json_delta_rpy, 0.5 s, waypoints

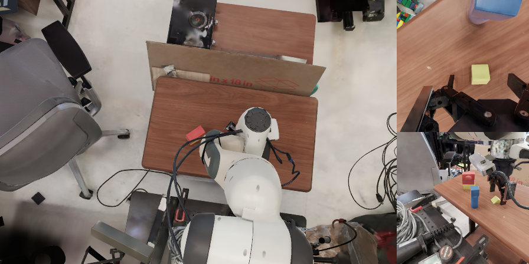R 557 -18 20, 0 0 -100, 46 89 0, 88. Camera 314 94 1239, 20 4 -98, 18 -98 0

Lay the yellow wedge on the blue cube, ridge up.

{"arm": {"position": {"x": -1.4, "y": 1.2, "z": -0.1}, "rotation": {"roll": -0.1, "pitch": 0.1, "yaw": 0.1}, "grip": 0.54}}
